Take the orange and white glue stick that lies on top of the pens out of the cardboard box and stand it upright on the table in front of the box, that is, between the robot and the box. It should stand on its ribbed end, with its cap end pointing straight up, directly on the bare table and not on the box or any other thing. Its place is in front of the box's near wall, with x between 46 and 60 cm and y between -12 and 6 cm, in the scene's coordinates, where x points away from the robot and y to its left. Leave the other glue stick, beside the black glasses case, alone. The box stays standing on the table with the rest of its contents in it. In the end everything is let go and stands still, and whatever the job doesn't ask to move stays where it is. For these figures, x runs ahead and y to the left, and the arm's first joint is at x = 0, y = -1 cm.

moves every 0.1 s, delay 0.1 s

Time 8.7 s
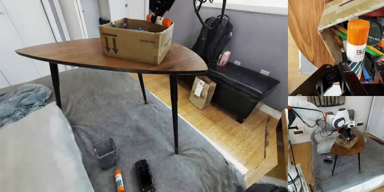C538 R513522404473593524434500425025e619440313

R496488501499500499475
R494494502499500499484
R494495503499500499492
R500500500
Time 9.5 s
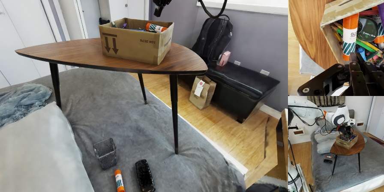C538 R513519403474594523434500425000e620439312

R500506500500499500537
R500512500500498500534
R501517501500498500525
R501521501500497500516
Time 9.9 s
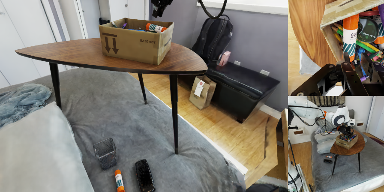C538 R514521403475594522434500425030e620440312

R500523502501496501507
R498523504502496502500
R496522505502497502500
R496517505501497502500
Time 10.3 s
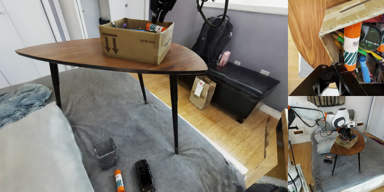C538 R514527403476595522434501424038e618440313

R496514505501498502500
R495511505501498503500
R495511505502498503500
R495509505502498503500
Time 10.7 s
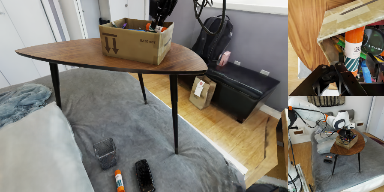C538 R513530403476595522435501424037e617441314

R496510505501498503500
R496511505501498503500
R496509505501498503500
R496508504501498503500
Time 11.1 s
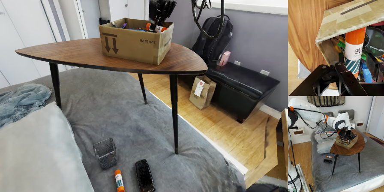C538 R513532404476595522435501424037e617441315

R496507504501498503500
R497506504501498503500
R497505504501498503500
R497504504501498503500
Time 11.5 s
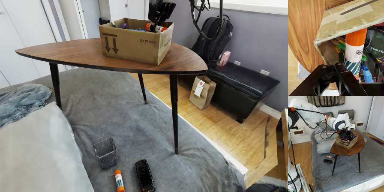C538 R513533404476595522435501424037e616442315

R497503504501498503500
R497503504501498503462
R497503504501498503462
R498503503501498502466
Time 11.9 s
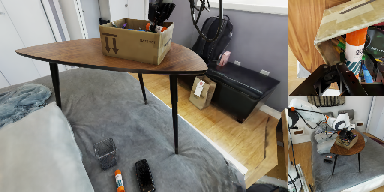C538 R512533405475594522435501424028e616442315

R499503501500499501472
R499503499500499501473
R499503499500500501473
R500503498
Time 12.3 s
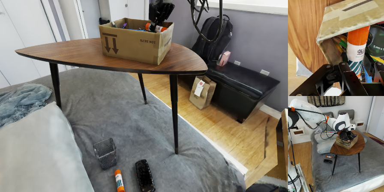C538 R512533405473594522436500423027e616442315

R500503498
R500503497
R501503497
R501503497
R501503497
R501503497
R501503497
R501503497
R501503497
R501503497
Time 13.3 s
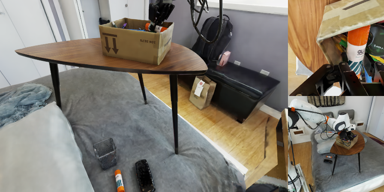C538 R512533406473593523436500423027e616442315

R501503497
R501503497
R501503497
R501503497
R501503497
R501503497
R499498497
R496493497
R495481497
R493469496
R494458496
R496451495
R500459495
R502470494
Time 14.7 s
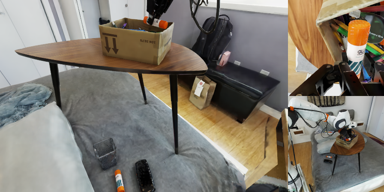C538 R509524406471593523436500423027e617441315

R503482494498501497490
R503488494498501497490
R502490494498501497490
R501490495
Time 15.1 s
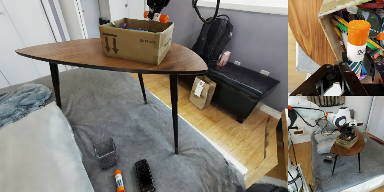C538 R510521405472593522437500423027e617441314

R501492497
R502496498
R502499500
R502501501
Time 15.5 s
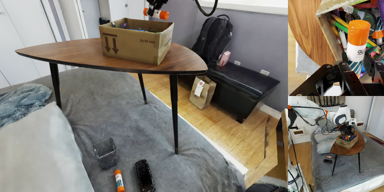C538 R510519404473594521436499423027e617441314

R502501501
hold
hold
hold
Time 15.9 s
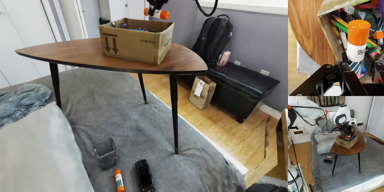C538 R510519405474594522436500423027e617441314

R502499497497503501490
R503496495493506501490
R506493491486510502490
R506488488482513503490
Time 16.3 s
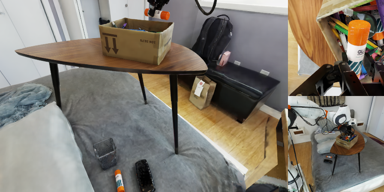C538 R511519403476595519432497427027e618441314

R507486488479515504490
R508486488478517505490
R508488487477517505490
R507489486477517505490
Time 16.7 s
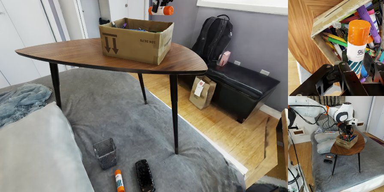C538 R514516398475597503421482441027e618441315

R507490485477517505490
R506491484477517505490
R506492484477518505490
R507493483477518504490
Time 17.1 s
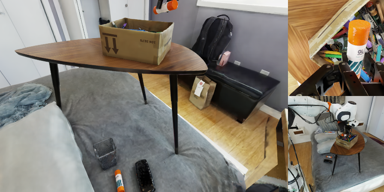C538 R518514393472595486413469461027e619441316

R507493483477518504490
R508493483477518505490
R508494483477518505490
R509495483477518505490
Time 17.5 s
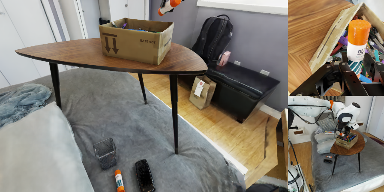C538 R521513388467590470409461484027e621441317

R510497482477518505490
R510498481477519505490
R510499481477519505490
R511500481477519505490
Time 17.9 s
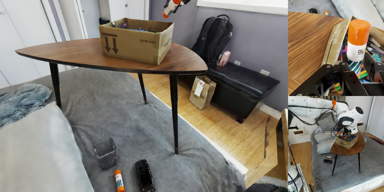C538 R524513383458580456410459512027e623440317

R511501482477519505490
R510501483477519505490
R509502485477520505490
R509502486477520505490
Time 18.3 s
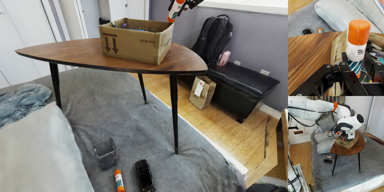C538 R526515378448568448415463536027e626439316

R509504487477520505490
R509504488477520505490
R508505489477521505490
R507506490477521505490
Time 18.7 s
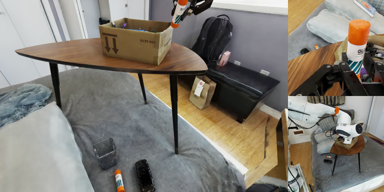C538 R528517374438555444423472558027e628438315

R507507491477521505490
R507509493477521505490
R508518494477521504490
R508527494477521504490
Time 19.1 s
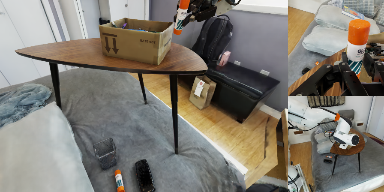C538 R530522371427541445435485575027e629438315

R507536497479520504490
R505539501483518503490
R503535506487515502490
R501532510492512501490
